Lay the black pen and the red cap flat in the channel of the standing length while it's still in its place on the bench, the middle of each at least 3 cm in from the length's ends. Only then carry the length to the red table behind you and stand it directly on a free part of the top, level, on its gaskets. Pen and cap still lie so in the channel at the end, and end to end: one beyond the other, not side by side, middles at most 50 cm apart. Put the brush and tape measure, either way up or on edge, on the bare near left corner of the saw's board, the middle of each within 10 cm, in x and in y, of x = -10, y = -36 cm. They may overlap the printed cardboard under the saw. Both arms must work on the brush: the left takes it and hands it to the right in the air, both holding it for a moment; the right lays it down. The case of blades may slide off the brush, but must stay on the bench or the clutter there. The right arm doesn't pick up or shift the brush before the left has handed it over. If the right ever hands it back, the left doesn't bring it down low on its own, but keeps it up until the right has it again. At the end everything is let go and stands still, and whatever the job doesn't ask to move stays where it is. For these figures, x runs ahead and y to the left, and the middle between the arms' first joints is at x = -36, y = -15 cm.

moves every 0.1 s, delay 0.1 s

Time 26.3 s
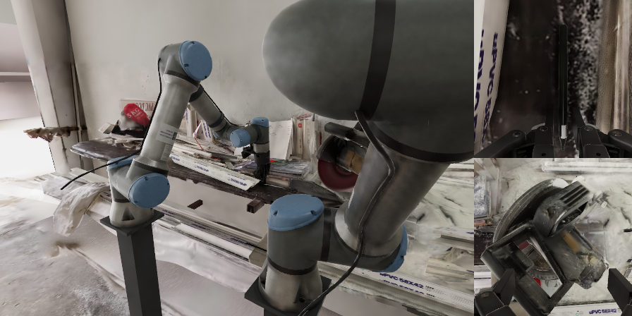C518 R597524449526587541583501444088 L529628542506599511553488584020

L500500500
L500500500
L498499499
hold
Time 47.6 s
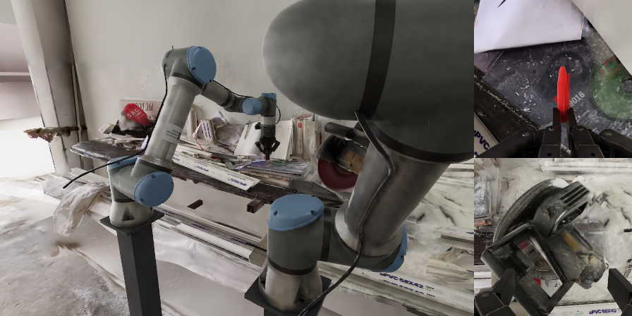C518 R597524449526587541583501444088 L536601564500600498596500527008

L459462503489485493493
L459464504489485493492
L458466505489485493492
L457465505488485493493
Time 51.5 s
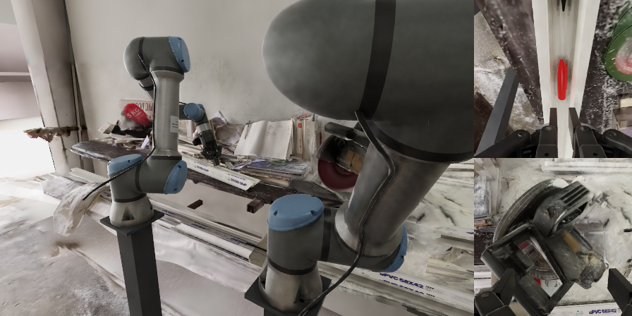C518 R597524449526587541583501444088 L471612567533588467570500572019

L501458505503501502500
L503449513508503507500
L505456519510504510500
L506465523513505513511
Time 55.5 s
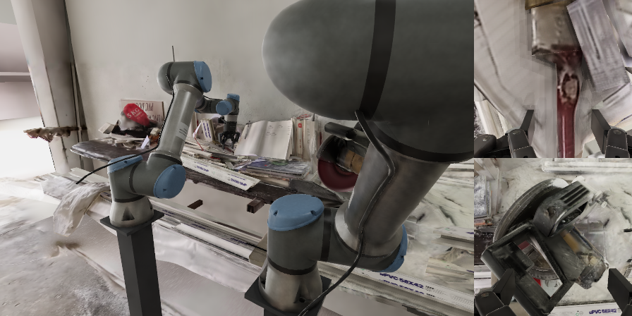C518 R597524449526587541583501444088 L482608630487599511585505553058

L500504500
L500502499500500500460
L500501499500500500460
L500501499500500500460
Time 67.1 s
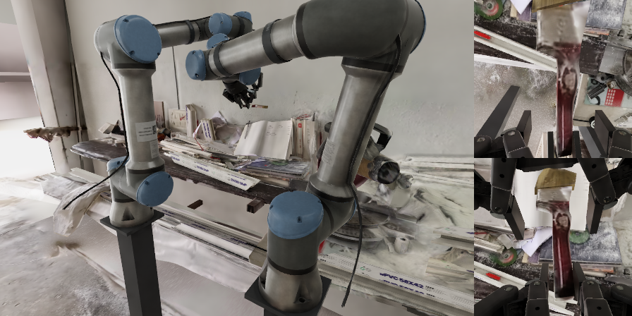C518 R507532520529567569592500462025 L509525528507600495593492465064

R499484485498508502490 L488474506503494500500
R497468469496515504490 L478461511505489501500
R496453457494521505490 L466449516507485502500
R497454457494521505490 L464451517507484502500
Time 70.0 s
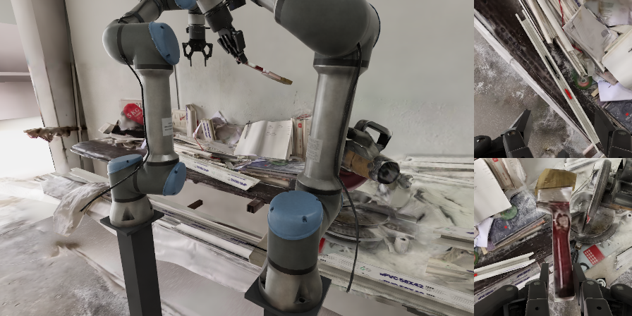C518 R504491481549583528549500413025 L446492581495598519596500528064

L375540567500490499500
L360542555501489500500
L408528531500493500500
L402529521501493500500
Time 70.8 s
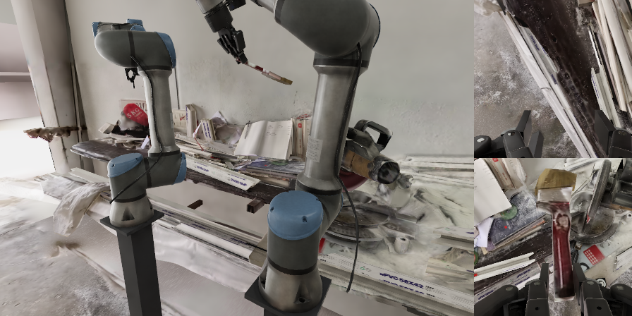C518 R504491481549583528549500413025 L364517609491598519588498548064

L398528488501493501500
L404528478500494501500
L398531467501493501500
L366541448501491501500
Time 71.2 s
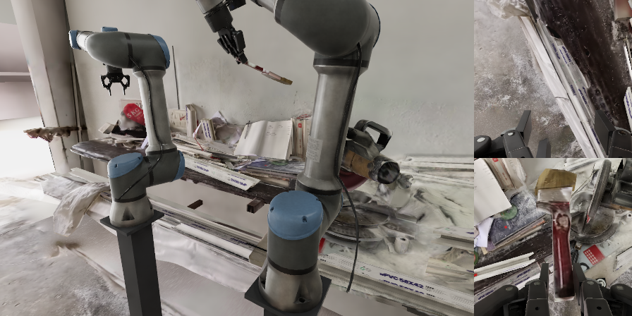C518 R504491481549583528549500413025 L322529601488597519582499557064

L383537443501492501500
L399533441501493501500
L416528444501493502500
L434523450501494501500
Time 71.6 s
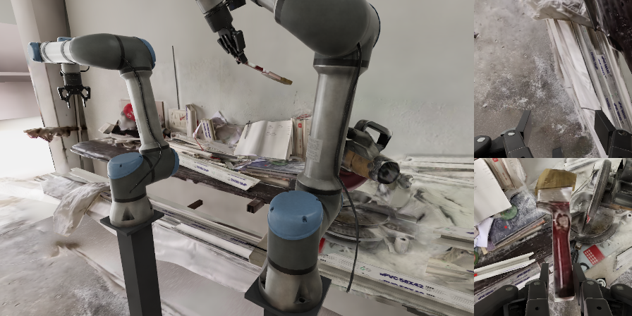C518 R504491481549583528549500413025 L287541582485597519577499564064

L453517462500496501500
L473511475
L489505490
L497501497
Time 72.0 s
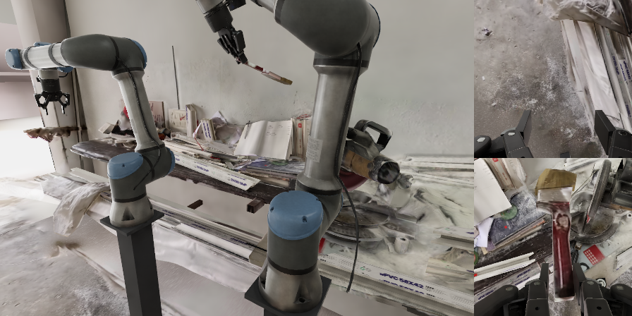C518 R504491481549583528549500413025 L271546569483597519574500567064

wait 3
R496507503499502500490
R487527510499506499490
R474559518498511498490
R466592524498517497490
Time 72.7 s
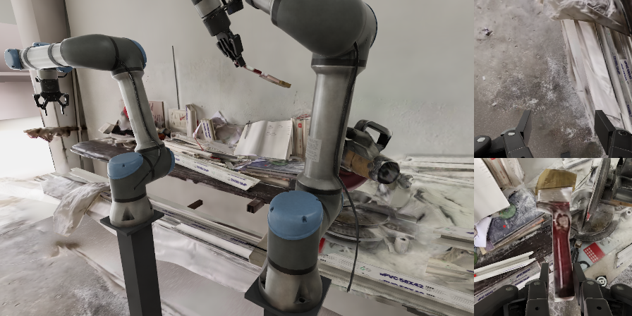C518 R500500484551583524544499410025 L271546569483597519574500567064

R465621525497522496490
R473644521497526494490
R486599511498517495490
R497607503499518494490
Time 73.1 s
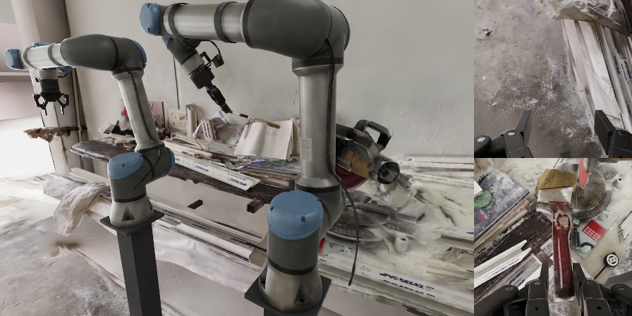C518 R490545492560579506517494402025 L271546569483597519574500567064

R508626494499522493490
R509612493499520493490
R520607482499519492490
R531612470500521490490
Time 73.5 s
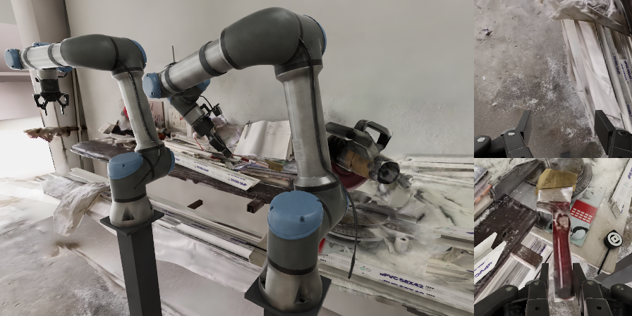C518 R492579490566575492495494400025 L271546569483597519574500567064

R530598472499518492490
R534583467500517492490
R540578460501516491490
R553593446501520487490
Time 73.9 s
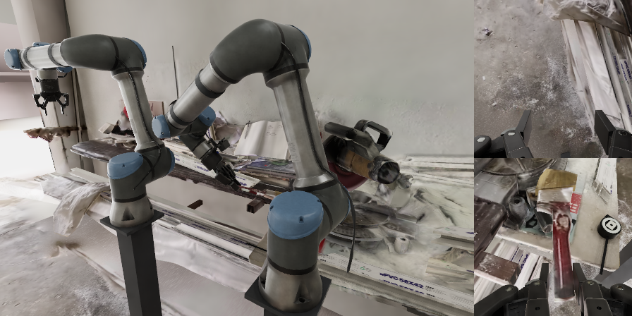C518 R503612479570568478474495404025 L271546569483597519574500567064

R542565455500515490490
R528538470500510494490
R513516486500504497490
R504504496
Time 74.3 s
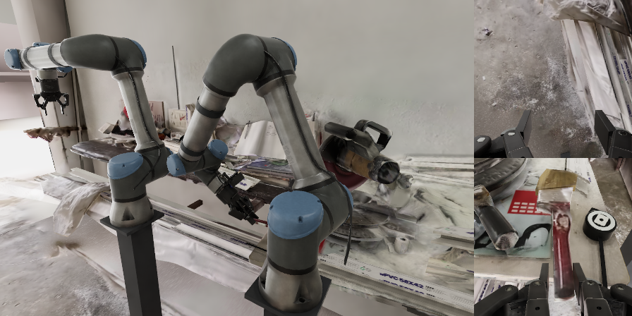C518 R517634464572560466457500410025 L271546569483597519574500567064

hold
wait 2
R501506499
R502512499499500499490
R503517499
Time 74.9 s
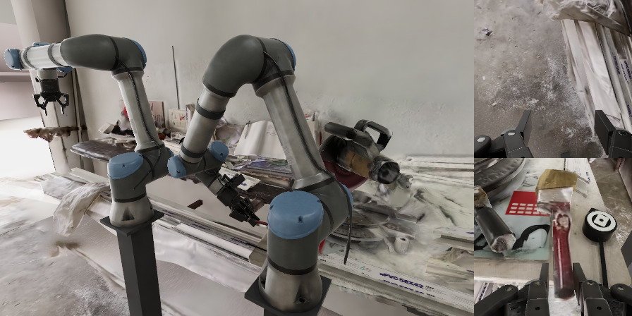C518 R518636464573560466457500410025 L271546569483597519574500567064

R503517499499500498490
R503517499
R503517499499500498490
R502516500
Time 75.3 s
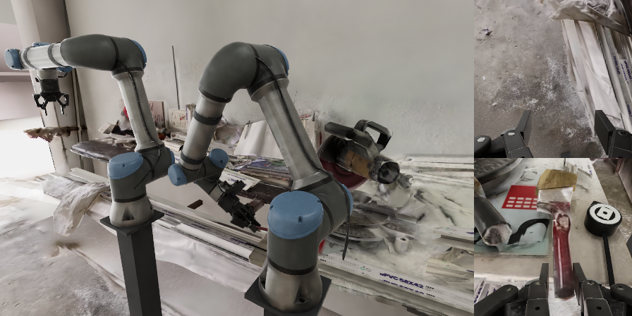C518 R519642464574558465457500410025 L271546569483597519574500567064

R502515500499500499490
R501514500
R501514500
R500513501
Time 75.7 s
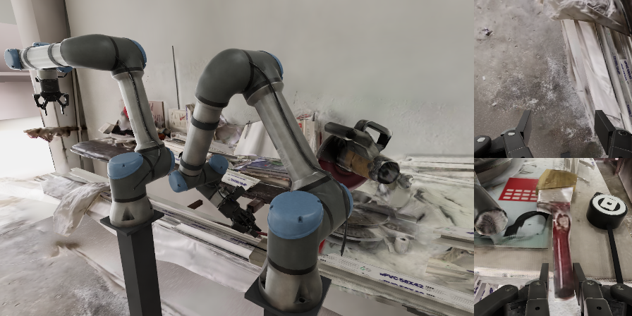C518 R519647463574557464457500410025 L271546569483597519574500567064

R500509500
R500504500
R500500500500500500514
hold
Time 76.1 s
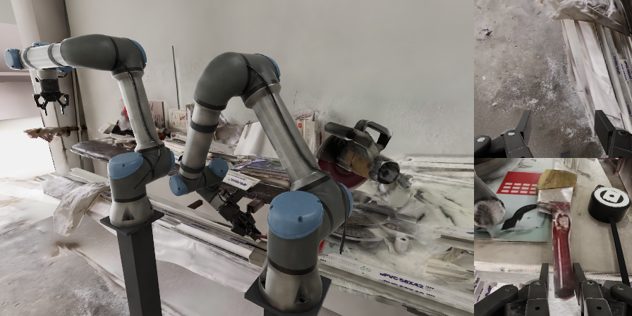C518 R519649463574557464457500410025 L271546569483597519574500567064

R500499500500500500525
R500498500500500500519
R496476505501501501512
R492453510502501502500
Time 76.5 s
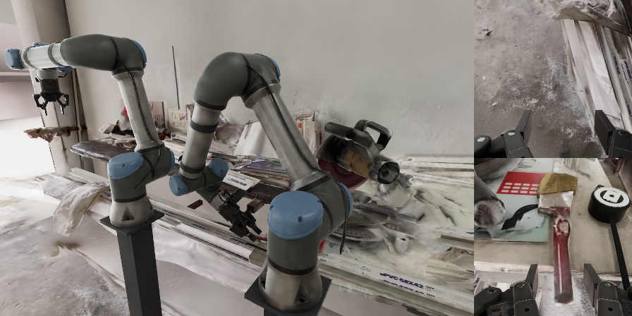C518 R519648464574557464457500410050 L271546569483597519574500567064

R492441521506503508500
R496445527508504513500
R500452532511505517506
R500454533512505518506
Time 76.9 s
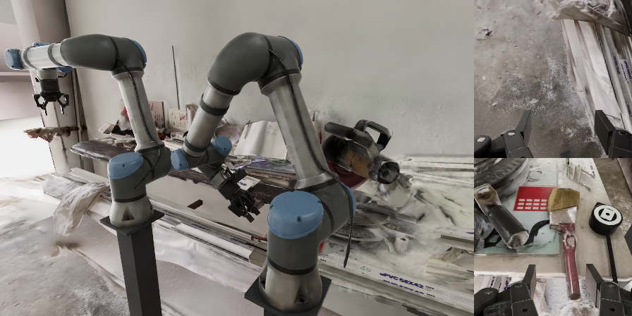C518 R517628472564569467453501412051 L271546569483597519574500567064

R501457533512506518509
R501456534512506518500
R500457534512505518506
R500456534513505518500
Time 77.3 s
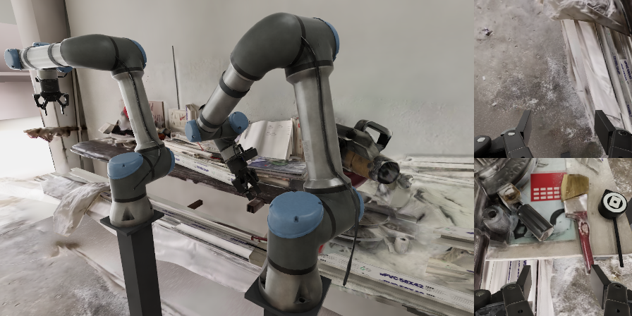C518 R518614483547584473447503415060 L271546569483597519574500567064

R500456534512505518506
R501455535512506519500
R501455535512505519506
R501455534513506519500
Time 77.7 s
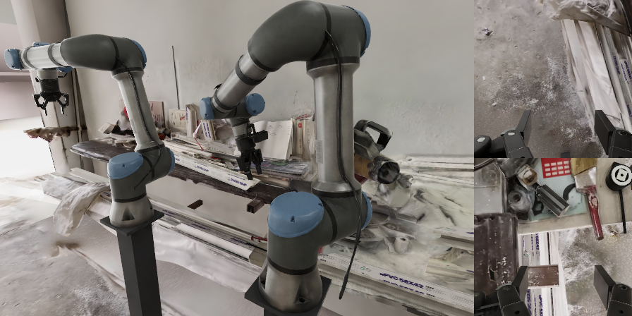C518 R518597497522597486440502420066 L271546569483597519574500567064

R500455534513505518506
R501455534513506518500
R500471523508503511500
R500486510503502505500
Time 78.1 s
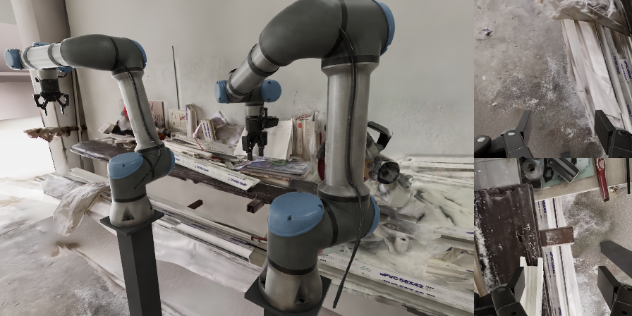C518 R518582508500600500435500424072 L271546569483597519574500567064

hold
hold
hold
hold
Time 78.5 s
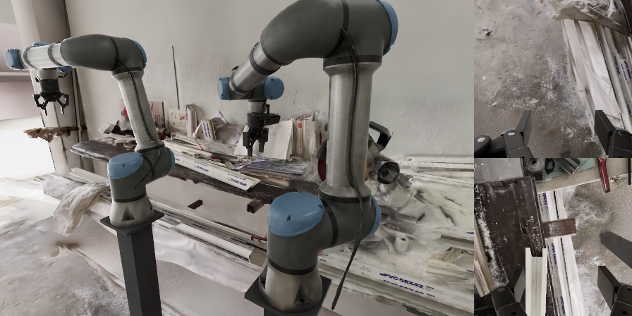C518 R518582508500600500435500424072 L271546569483597519574500567064

R496500507501500501500
R483501527503500502500
R465502555505501504500
R446505580507502506500
R432511596508502508500
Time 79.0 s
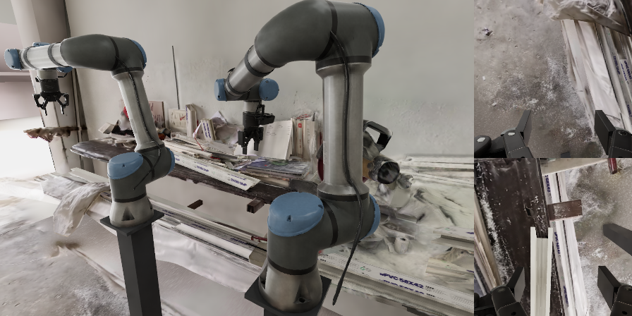C518 R508582524496600504434501425072 L271546569483597519574500567064

R421519604510502509500
R416527605510502510500
R416534598509502510500
R421538586508502510500
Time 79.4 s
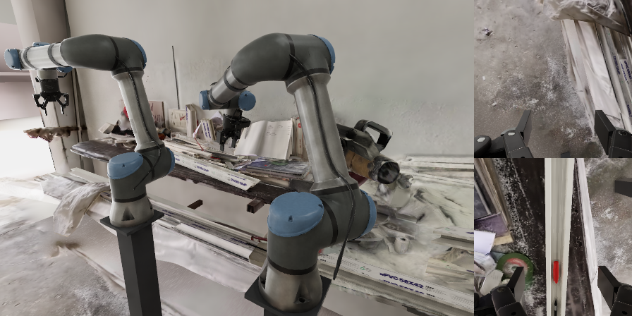C518 R482589557486598515432501427072 L271546569483597519574500567064

R430538569507501509500
R446532550506501507500
R466521530504500504500
R484509513
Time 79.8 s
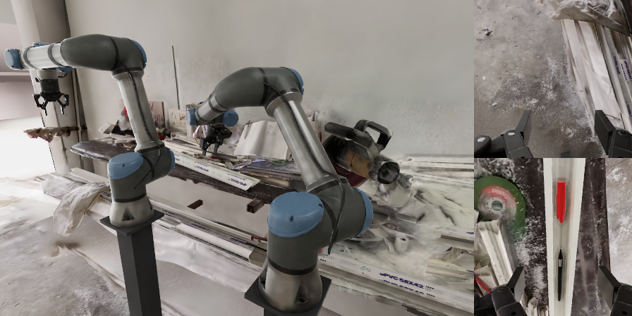C518 R457603582476594523430500428072 L271546569483597519574500567064

R495502504
R498499501
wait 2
R499506501500500501495
R499512501500500501495
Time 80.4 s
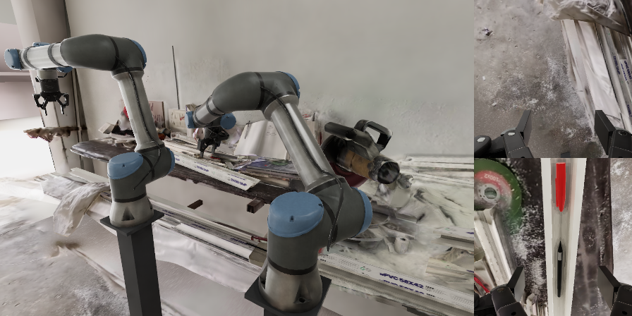C518 R456604582476594524431500428072 L271546569483597519574500567064

R500517500500500500495
R502518500
R502518500
R500517500
